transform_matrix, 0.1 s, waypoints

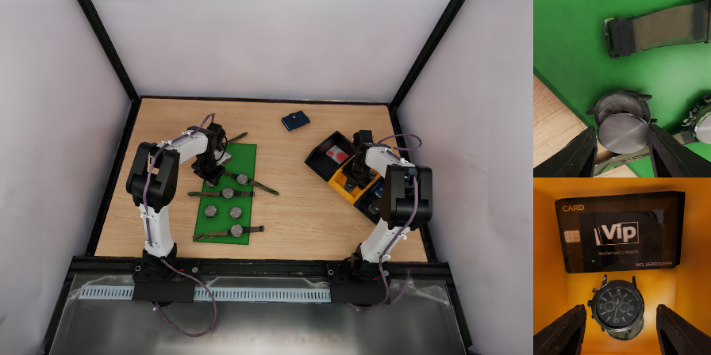R 335 -335 38, 17 -14 -98, -73 -68 -3, 53. L 321 197 32, -4 2 -100, -55 -83 1, 39. Camera -203 19 972, 50 -2 -87, 1 -100 3
right matrix: 0.660 -0.732 0.170 0.335 -0.719 -0.681 -0.141 -0.335 0.219 -0.029 -0.975 0.038; gripper: 0.053
left matrix: 0.832 -0.554 -0.043 0.321 -0.553 -0.833 0.016 0.197 -0.045 0.010 -0.999 0.032; gripper: 0.039

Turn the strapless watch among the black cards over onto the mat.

right matrix: 0.671 -0.722 0.168 0.338 -0.714 -0.690 -0.117 -0.332 0.200 -0.042 -0.979 0.022; gripper: 0.052
left matrix: 0.837 -0.546 -0.023 0.326 -0.546 -0.838 0.012 0.193 -0.026 0.002 -1.000 0.030; gripper: 0.033
